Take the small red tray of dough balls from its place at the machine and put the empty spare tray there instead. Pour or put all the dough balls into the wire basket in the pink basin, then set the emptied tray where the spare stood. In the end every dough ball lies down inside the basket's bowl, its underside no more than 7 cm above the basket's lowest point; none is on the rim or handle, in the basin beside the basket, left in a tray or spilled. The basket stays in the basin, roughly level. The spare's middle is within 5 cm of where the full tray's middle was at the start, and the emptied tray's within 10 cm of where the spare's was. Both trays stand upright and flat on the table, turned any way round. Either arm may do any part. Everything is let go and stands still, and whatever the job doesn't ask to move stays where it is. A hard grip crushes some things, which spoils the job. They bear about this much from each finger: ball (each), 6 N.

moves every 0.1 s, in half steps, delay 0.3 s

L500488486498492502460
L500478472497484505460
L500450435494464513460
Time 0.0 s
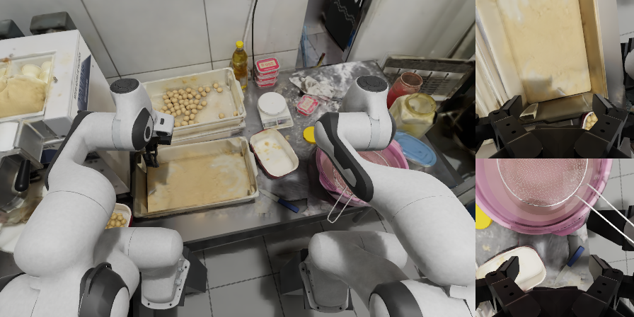C561 R577702365502600502502501400085e576620245 L426705366498600498497498400085e424621248

L501426401491448520460
L498400367490432526468
L494384343492420529478
L490380328495414533487
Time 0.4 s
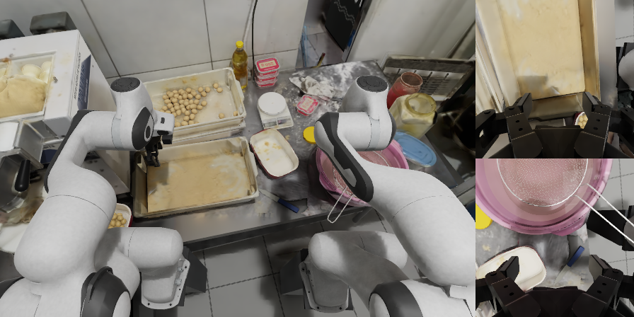C561 R577702365502600502502501400085e576620245 L426700360495600494511495401053e426624243

L487384320499410533500
L480392317501408532500
L474400318503408532500
L462410316505406532500
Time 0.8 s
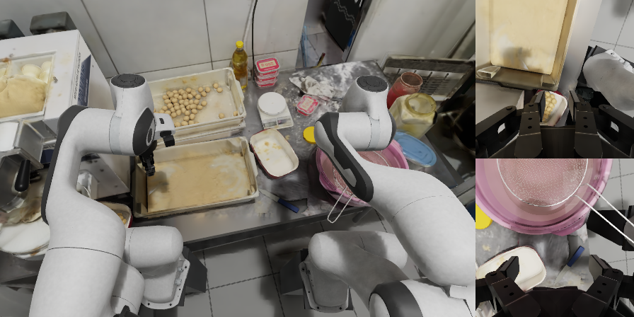C561 R577702365502600502502501400085e576620245 L425683337483597484550495414030e434634231

L454418315505406532500
L443432312508404529500
L435444314510404525500
L425464315513404520500
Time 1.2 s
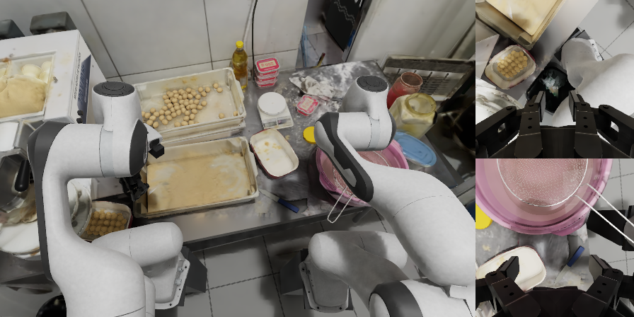C561 R577702365502600502502501400085e576620245 L420668310478594475584506445030e447649221

L418480320515404516500
L409504330518404513500
L405522338518404509500
L397550354521406507500
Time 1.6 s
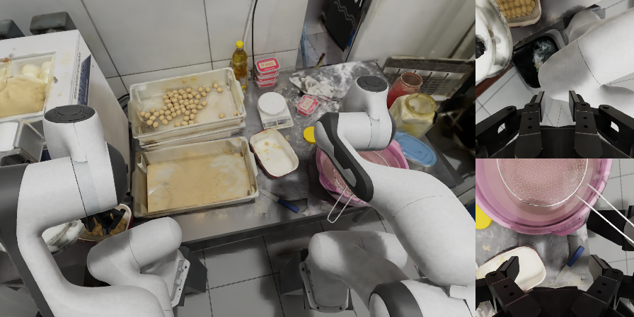C561 R577702365502600502502501400085e576620245 L408659283479593470598519492030e459661219

L393572367521406505500
L386598388525408506500
L382614405529410506500
L386632426533412507500e552504537
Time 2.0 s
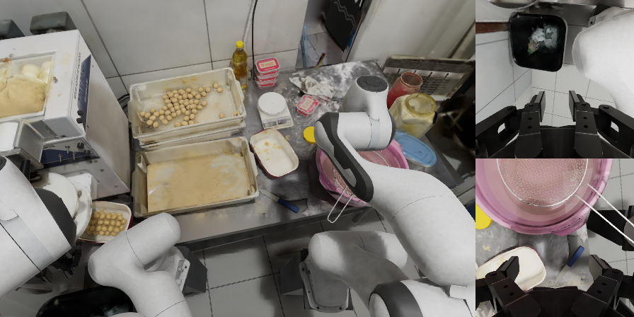C561 R577702365502600502502501400085e576620245 L392662259490596472589521541030e466669220

L388642442535412507500e548492539
L395648461537412503500
L401648475536412499500
L402646497537414492500e494448517
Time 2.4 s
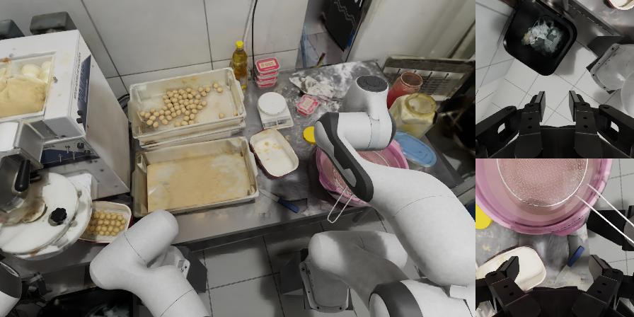C561 R577702365502600502502501400085e576620245 L373680246497599488560511579030e471671222

L403646513537414488500e474442504
L407642530537416480500
L413638541537416474500
L420630561536418468500
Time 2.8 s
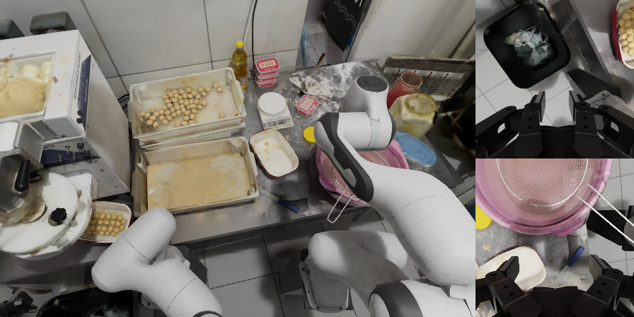C561 R577702365502600502502501400085e576620245 L358702244498599512520489597030e472669224

L423620576539420464500
L428608596540424458500e394444468
L431600606541426453500e384448469
L436590613539428448500
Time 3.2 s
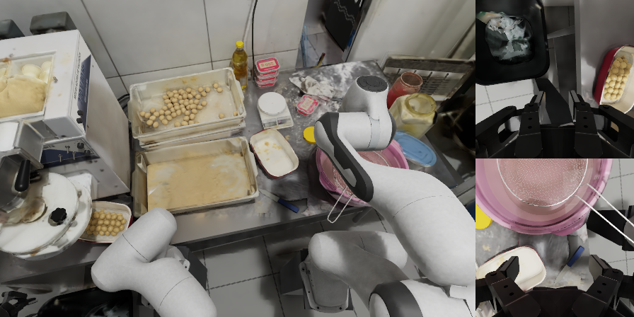C561 R577702365502600502502501400085e576620245 L346722251501595532476469592030e464664221

L439582616536430444500
L444574626535434438500
L446566636537436436500
L451558645536440432500e355498479
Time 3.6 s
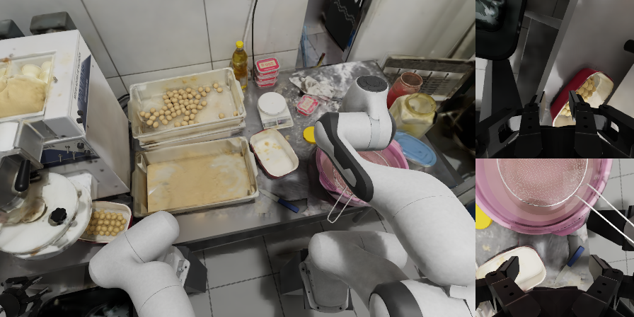C561 R577702365502600502502501400085e576620245 L336737269505583555437460567030e448660215

L454552653536444430500e356510483
L459548658535448426500
L462546664533450424500
L469540654530458431500
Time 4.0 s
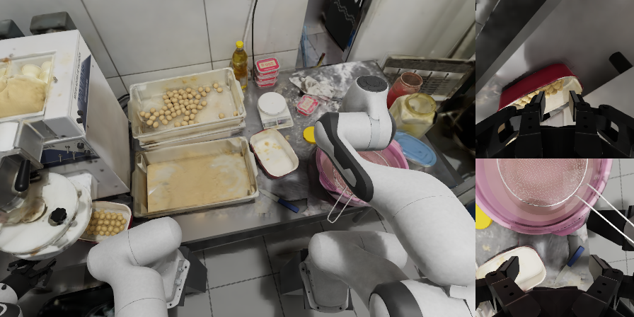C561 R577702365502600502502501400085e576620245 L329745292510566574410475535030e429661211

L474534648527464437500
L483530612521474454500e407552502
L488526583518482469500e432546502
L493528550511488482500
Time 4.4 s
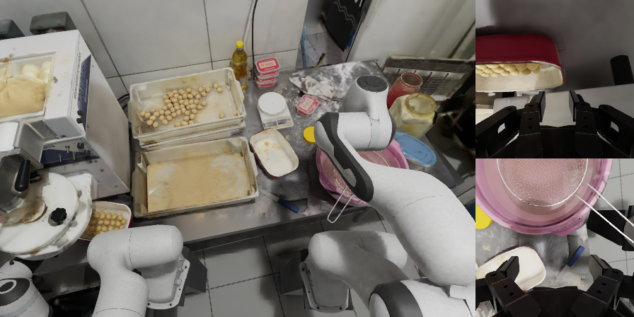C561 R577702365502600502502501400085e576620245 L325752315513551585401505512030e410665210

L497532531507492491500
L495522519505494495500
L494512515506496497500
L494504513506496497500
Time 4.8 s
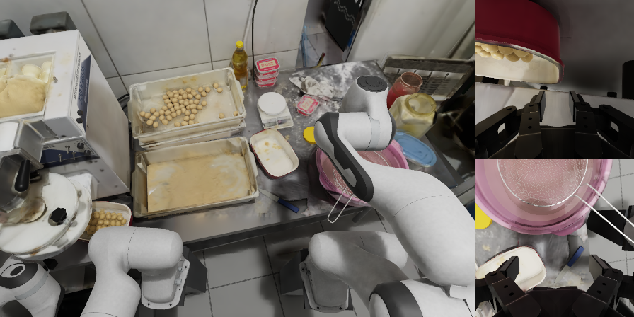C561 R577702365502600502502501400085e576620245 L325757325514546588402516507030e400669211

L494502511
L494502511
L494502511
L494502511
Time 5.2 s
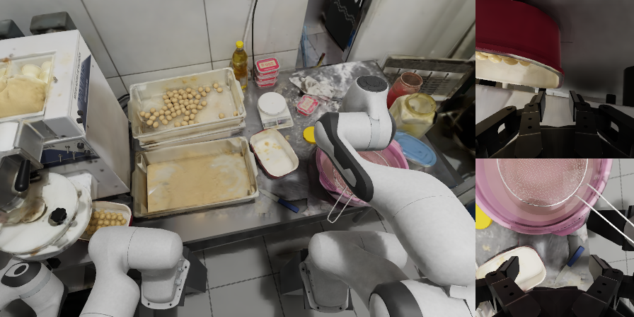C561 R577702365502600502502501400085e576620245 L325758326513545588402517506030e399671211

L495502509
L497500507
hold
hold
hold
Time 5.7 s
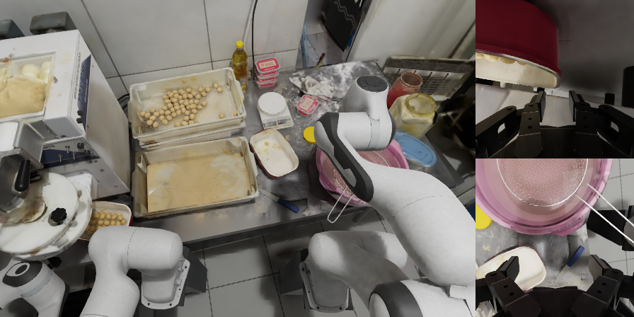C561 R577702365502600502502501400085e576620245 L324758327513543589402518505030e398672211

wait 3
L505512505
L506526513498502500500
L510540523
L513550530
L511548531
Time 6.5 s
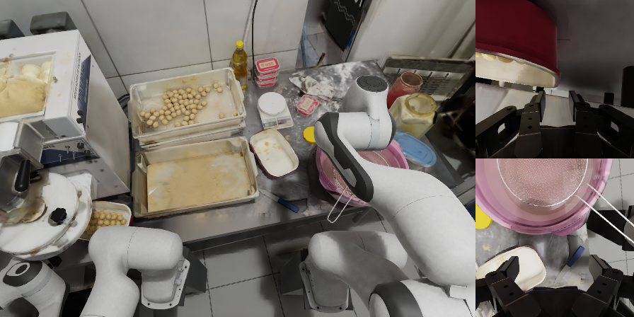C561 R577702365502600502502501400085e576620245 L324759328512543590402518505030e397673211

L508544527501504506500
L505532519501504506500
L502524512501504508500
L499514504501504508500
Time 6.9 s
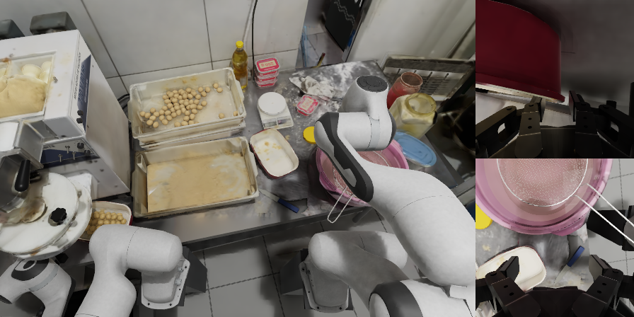C561 R577702365502600502502501400085e576620245 L326766332513544589402520505030e393675212

L498508498501504508500
L497506496501504508470
L499504496501504506470
L499504496501504506474
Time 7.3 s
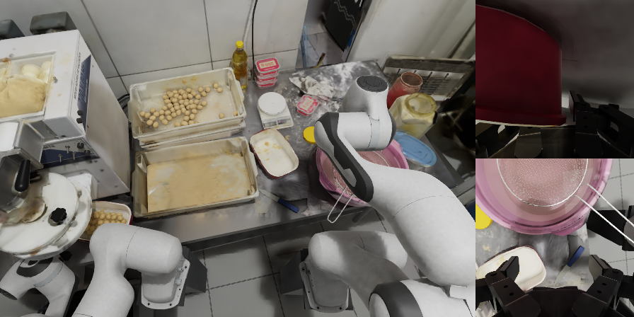C561 R577702365502600502502501400085e576620245 L326768334514543589402520505030e391677213

L502502498501504506483
L501500496501502506491
L501500496500502502492
L502498488500502502492
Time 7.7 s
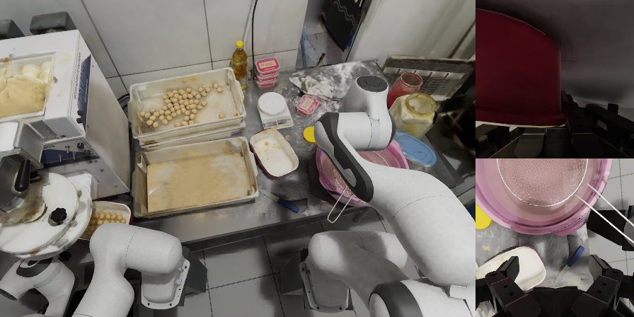C561 R577702365502600502502501400085e576620245 L326768334513544589402519506008e391677213

L503496481
L504494473
L505490467
L509480450500508500492
L511468440499514496492
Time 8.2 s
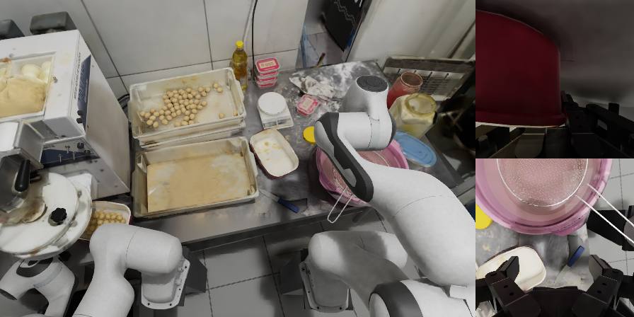C561 R577702365502600502502501400085e576620245 L326768333513544589402518506008e391677212

L520446418499526494492e538438500
L527428401497536494492e540420508
L550410373495548495492
L567398354495556497492
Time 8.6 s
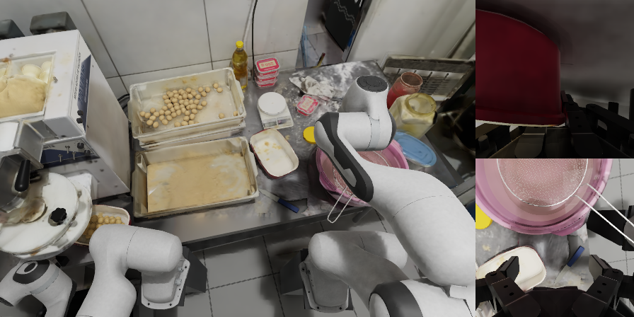C561 R577702365502600502502501400085e576620245 L326766327517542589402519510008e395675211

L587392343493560495492
L599390341493562497492e549392531
L610394346493562497492e548396535
L617396351491562497492
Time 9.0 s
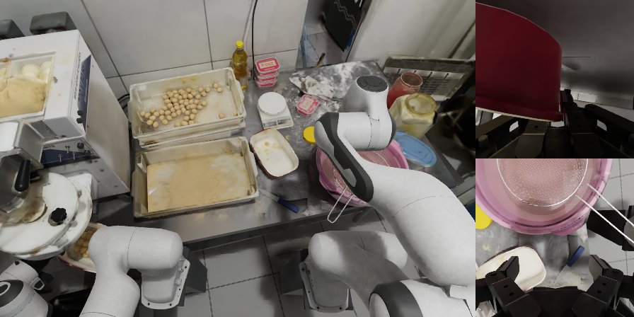C561 R577702365502600502502501400085e576620245 L333755307539542582408518534008e402667212

L622396354491562495492
L624394356491562495492
L624392356491562495492
L624390356491564495492e549408555
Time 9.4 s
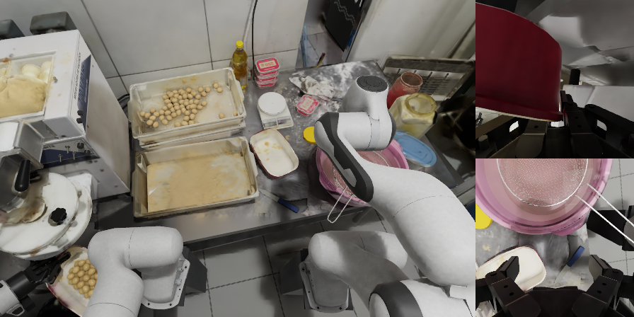C561 R577702365502600502502501400085e576620245 L348742284561543567422517560008e410656214

L624386358491566495492e551408559
L622384358491568495492
L620378360489570496492
L619374365489574494492
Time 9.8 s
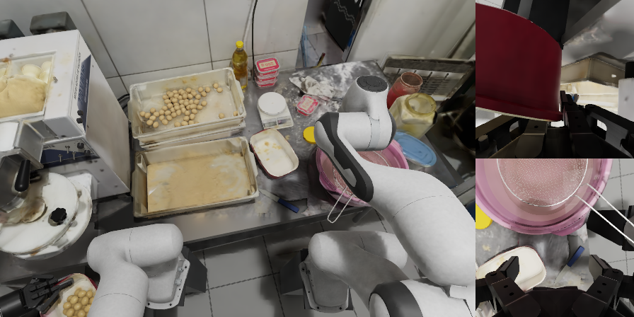C561 R577702365502600502502501400085e576620245 L365728263578544545444516582008e418648218

L620366371489578492492e587442554
L619362377489580492492e602462545
L617354391489586492492
L615346402489588492492
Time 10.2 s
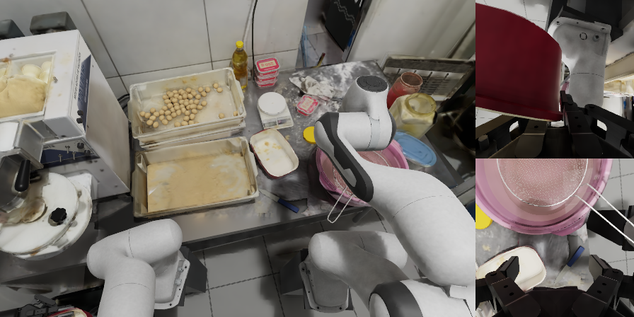C561 R577702365502600502502501400085e576620245 L380712241587547513477516596008e429641223

L607348431489588496492
L602354452490586498492
L588378479492576501492e600600469
L576400493490566503492e576596468
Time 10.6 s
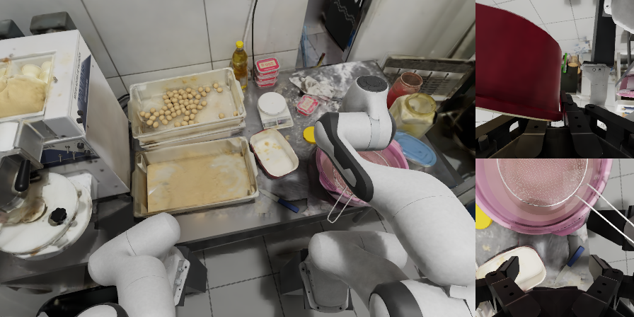C561 R577702365502600502502501400085e576620245 L395690224586544474521517596008e444642226

L559430501490550503492
L549448503488536500492
L533468501488522498492
L520478499487514496492e509516495
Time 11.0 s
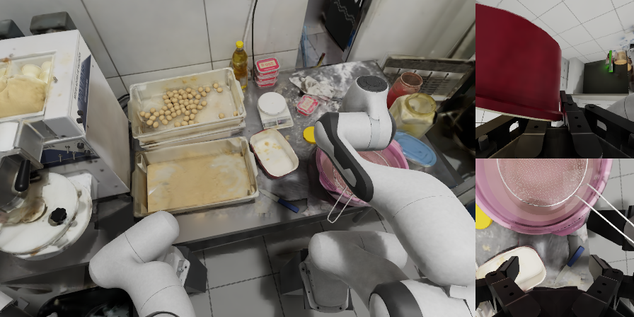C561 R577702365502600502502501400085e576620245 L405673222570547447552518584008e457652223

L510482500487508496492e502504500
L508480501487506494492
L508478501487504494492
L508476501487504496492
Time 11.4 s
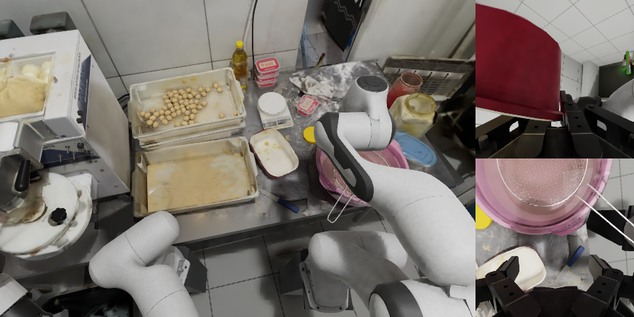C561 R577702365502600502502501400085e576620245 L408672222565548442558518580008e460657221

L507478503487504496492
L505484503491502497492
L502492502
L500496500
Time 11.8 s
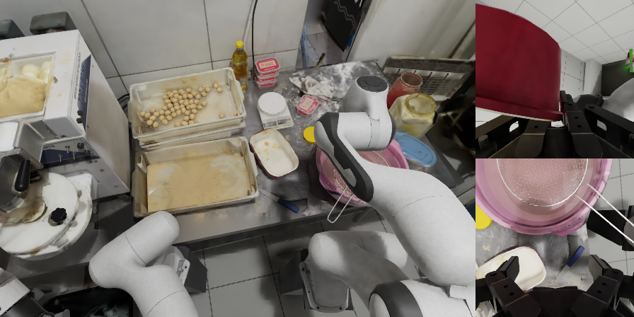C561 R577702365502600502502501400085e576620245 L409670222565545439559520578008e460658221

hold
hold
hold
L501490508500506500492
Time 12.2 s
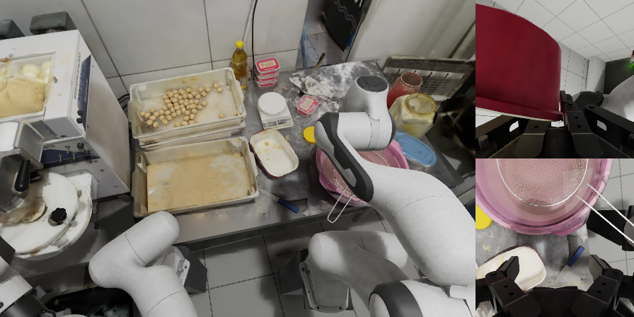C561 R577702365502600502502501400085e576620245 L409669223565544437560521577008e460657221

L502480516500512500492
L509458535498530500492
L516442552496542503492e504500501
L528426577498562502492e500504498
L538418591500574502492
L550420602502584502492
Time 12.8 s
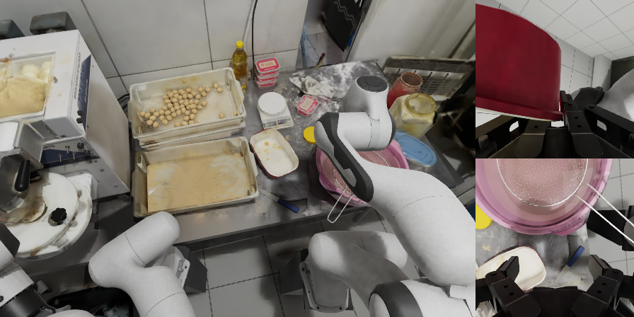C561 R577702365502600502502501400085e576620245 L410663226558542430568522570008e459656221

L552428603504590501492
L552442603506594501492e468492489
L552448603508596499492e471482498
L553458611508596497492
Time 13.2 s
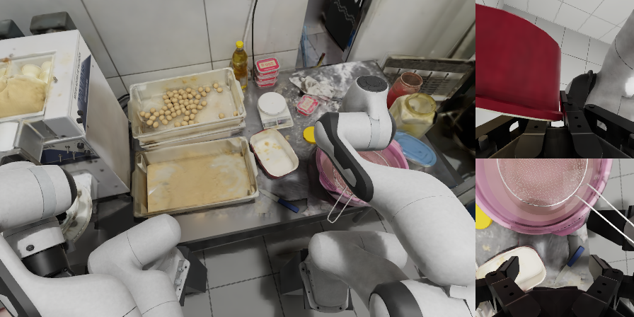C561 R577702365502600502502501400085e576620245 L416649241526540412590524537008e457655221

L551468624508596497492
L545486639508598497492
L545498647505598495492
R499494506498492502460 L544522657505598495492
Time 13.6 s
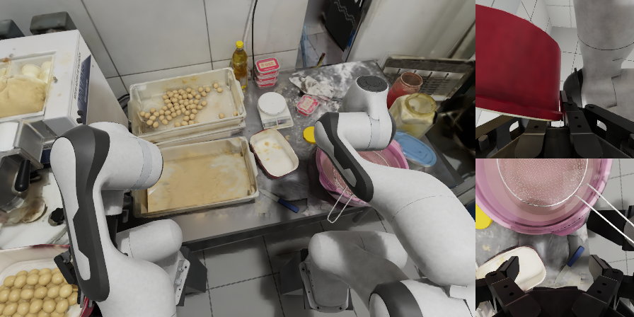C561 R577702365502600502502501400085e576620245 L426643255482540410597524491008e453653220

R498488514494486503460 L547540663505598495493
R495478531491470507460 L548566671505598493493
R493468546483458511460 L551584674503596493493
R488464556480450513467 L555598676503594493493e479478509
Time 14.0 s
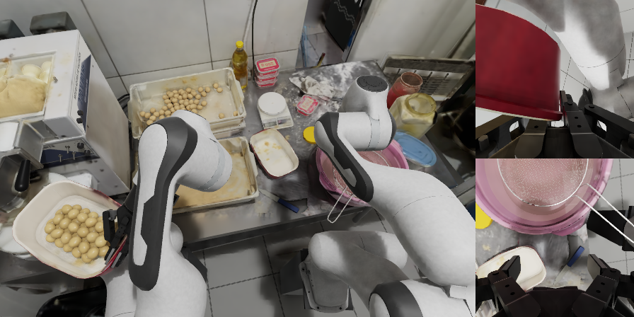C561 R577701365502600502504502400072e576620246 L433646275442540429581524447008e451649222

R488462565478446513476 L557608673503590493493e477478508
R484462569476444516486 L558614671503586493493
R484464569476442516495 L558620667503582493493
R482464569476442516500 L564618666503578491493
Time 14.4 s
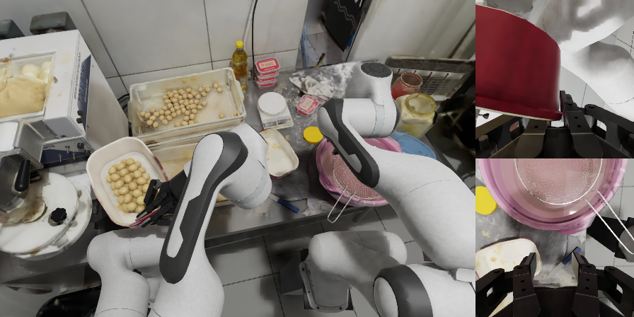C561 R577696371499600497526497404035e578617254 L441659299415540465546522414008e448646223

R482466569476442516500 L570616665503576491493
R482468569478442517500 L580608666502574490493
R482468569478440517500 L588600665502574490493
R482472569478440517500 L596584667503574491493
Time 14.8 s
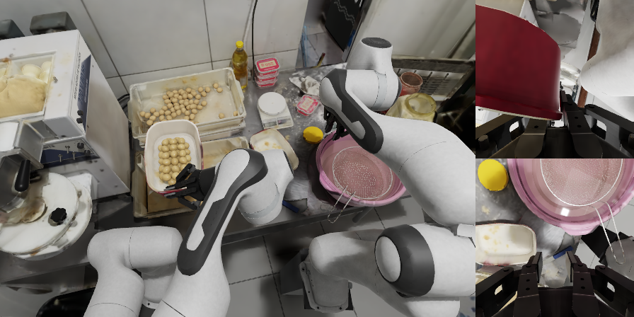C561 R576691380495599486553491416030e580613269 L450676324408539504505521402008e445642225

R482474569478442517500 L600572669505572493493
R480478570481442519500 L609560670505572491493
R478480570481442519500 L611554673503570491493
R478484568481442519500 L614544675502570490493
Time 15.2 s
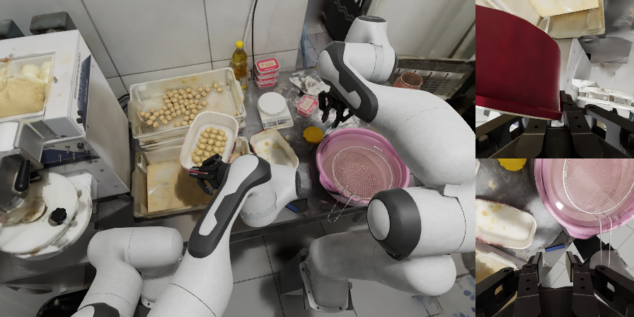C561 R574686388494597476576489436030e579612284 L464691347417541539466520408008e446636231

R478488568481442519500 L615538675502570490493
R476492568481442521500 L615528671502572490493
R476496568481442521500 L614522667502572490493
R476500566483444521500 L599510643502564488493
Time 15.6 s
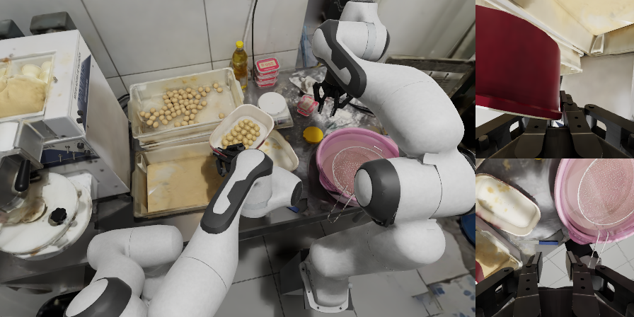C561 R571684396494594467592492462030e577614299 L481699371439541568432519429007e451631240

R476502566483444521500 L585500623502556488493
R473506563483444521500 L563488594504540485493
R471510561483442523500 L551480571504526485493
R471518559483444523500 L534474548506512483493
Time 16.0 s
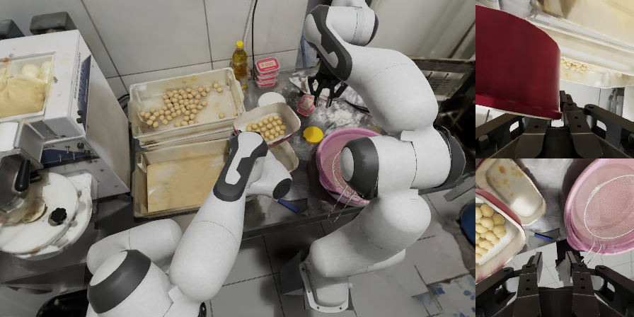C561 R569683404496591459599500490030e574618314 L497705392469543585410516459007e460629250

R474524555483446523500 L525472531507504483493e527516502
R482530543487458518500 L518472524507500483493e520514497
R489532532490468514500 L513472520507498483493
R496536515493482509500 L510470523508498485493
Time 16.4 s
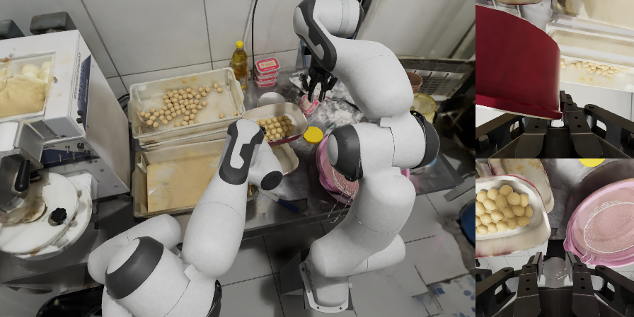C561 R564686411499588452598511518030e572625326 L501706399479545587406515470007e465629255

R500538500495490505500 L508468523507498483493
R502526498496494503500 L503470522508496485493
R502518498 L498476514506496489493
R502512500 L497486507505498493493
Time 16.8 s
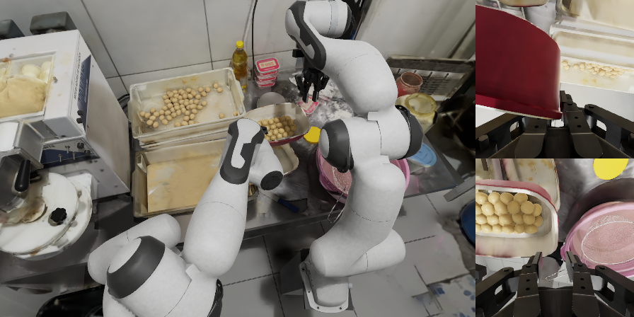C561 R562691414500586448594517528030e571629332 L503705399482545588406518471007e466630255

R502508500 L498494498
R502508502 L499500496
R502508502 L497504494
R504508499 L495506495
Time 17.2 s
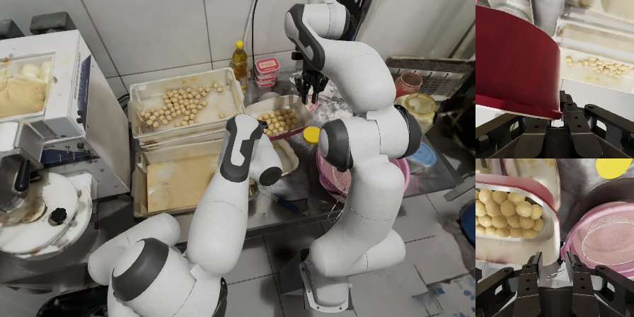C561 R562692414500585447594517529030e571630333 L503702402483543589407523471007e467631255

R504506499 L495508495
R504504499 L497506496
L499504496
L501502496
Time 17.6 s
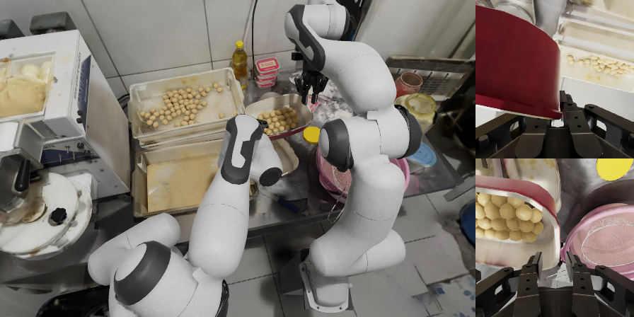C561 R562693414500585447594518529030e571630333 L503702402483542589407524471007e468632254

hold
hold
hold
hold
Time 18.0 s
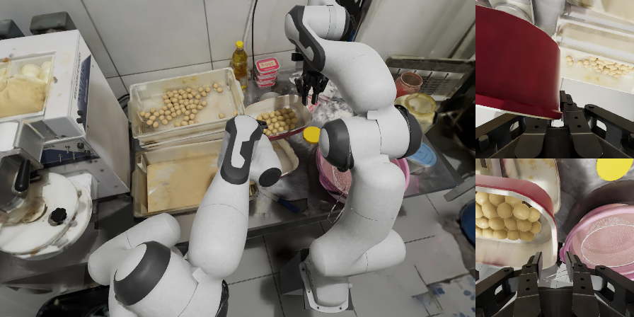C561 R562694414501585447594518530030e571630333 L503703401483543589407523471007e468632254

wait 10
R497514496504500499500
R497530494508500501500
R496544488510500500500
R495554481508500501500
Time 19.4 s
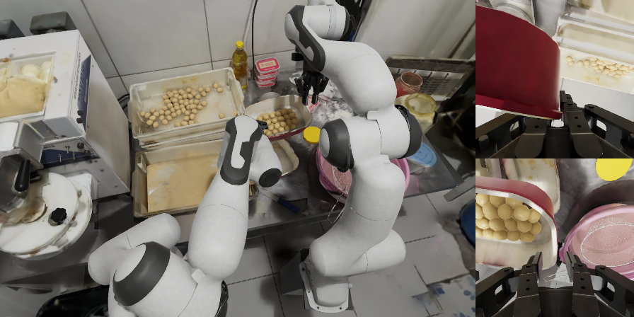C561 R562694414501585448594518530030e571629332 L503702401483543589407524471007e467632254

R494550477
R494546475
R495532481
R498520484
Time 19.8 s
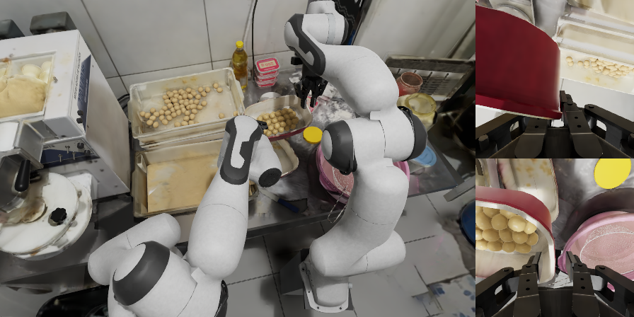C561 R562701414500588452594517531030e571627329 L503703401483543589407524471007e467631254

R499508490
R497500494
R497496496502500500470
R498494498500500500470
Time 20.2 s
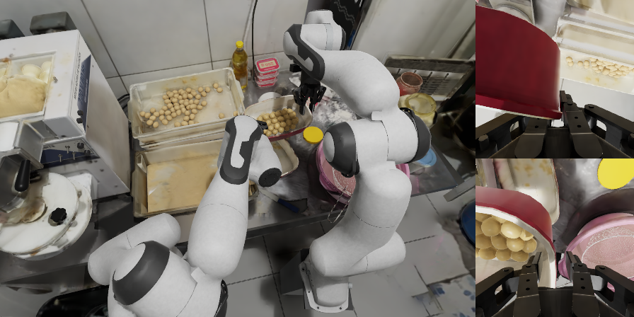C561 R562705412500588452594517531030e571626327 L503703401483543589407524471007e467631254

R498494500500500498473
R498496500500500498483
R500496500500500498492
R500498500500500498494 L499498504
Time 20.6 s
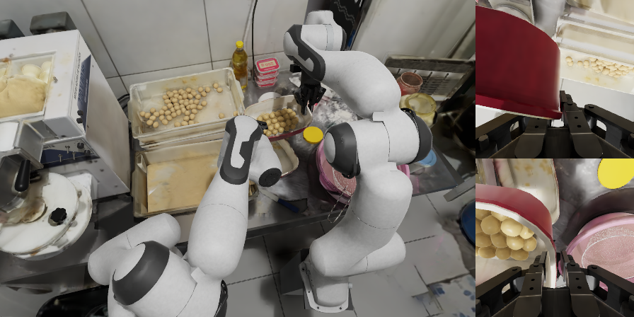C561 R562705412500588453594517531008e571625327 L503703401483543589407523471007e467631254

R500500500498500498495 L499496504
R500502500498500498495 L499496504
L499496504
L499496504
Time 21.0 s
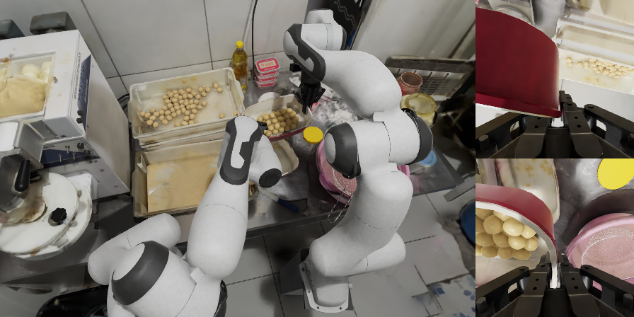C561 R561704412500588453593517531005e571625326 L503703401483543589407523471007e467631254

L499496504
L499496504
L499496504
L499496504
L499496504
L499498504
L501498504
R502502498 L501498504
R504502497 L501498504
R503502495 L502496502
R503502495 L502496502
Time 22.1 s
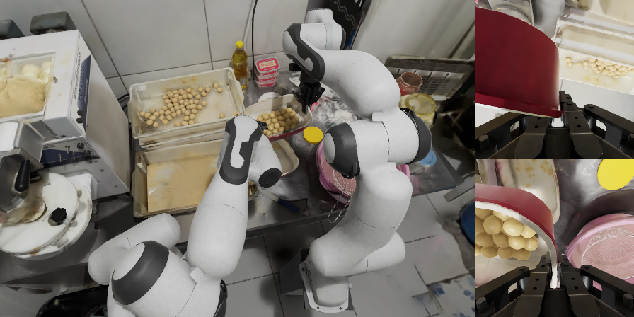C561 R561704412500588453593517532005e571625327 L503703401483543588407523470007e467631254

R503500495 L502496502
R504500497 L502496502
L500498502
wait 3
R500500500 L498498500500500500523
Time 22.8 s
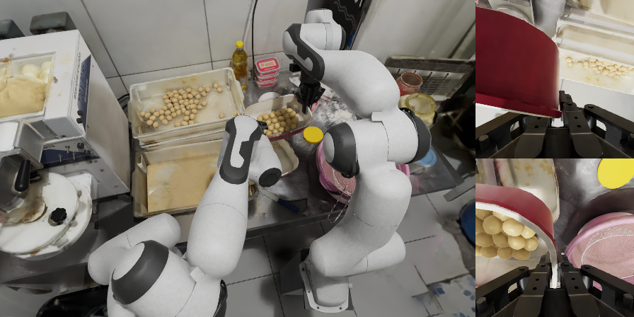C561 R562704412500588452594517531005e571626327 L503703401483543589407523471007e467631254

R500498500502500500495 L498500500500500500523
L499486490500500500521
R489492506505500505495 L501490469496500501512
R487484508507502507495 L503480443494502503500
R487480510507502507495 L505470424493504505500
